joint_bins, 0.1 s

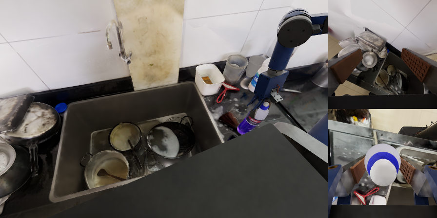R joints -12 -20 -139 -74 -79 37, 200 -503 209, -25 -1 -97, -2 100 -1, 56. L joints -96 -74 -146 105 -129 152, 328 520 484, 80 -2 -60, 28 -88 40, 75. Torso joints 238. Base. Head -21 55. Camera 17 -23 730, 54 -21 -81, -38 -93 -1

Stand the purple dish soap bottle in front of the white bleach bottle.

127 127 131 128 128 124 51 128 128 128 128 128 128 255 128 128 128 128 128 128
